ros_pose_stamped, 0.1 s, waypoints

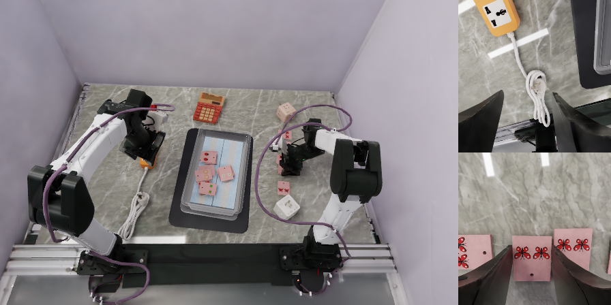R 325 -257 25, 9 60 -80, 99 -14 1, 43. L 287 224 152, 23 -10 -97, -42 -91 0, 57. Camera -185 21 933, 53 -7 -84, -4 -100 7
right_pose: {position: {x: 0.3246, y: -0.2573, z: 0.0249}, orientation: {x: -0.714, y: -0.624, z: -0.245, w: 0.204}}
right_gripper: {position: 0.0431}
left_pose: {position: {x: 0.2875, y: 0.2244, z: 0.1525}, orientation: {x: 0.969, y: -0.214, z: 0.123, w: 0.027}}
left_gripper: {position: 0.0568}

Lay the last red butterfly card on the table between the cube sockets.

right_pose: {position: {x: 0.3193, y: -0.2569, z: 0.0254}, orientation: {x: -0.715, y: -0.617, z: -0.241, w: 0.223}}
right_gripper: {position: 0.0377}
left_pose: {position: {x: 0.2869, y: 0.2245, z: 0.1532}, orientation: {x: 0.969, y: -0.211, z: 0.128, w: 0.026}}
left_gripper: {position: 0.0559}
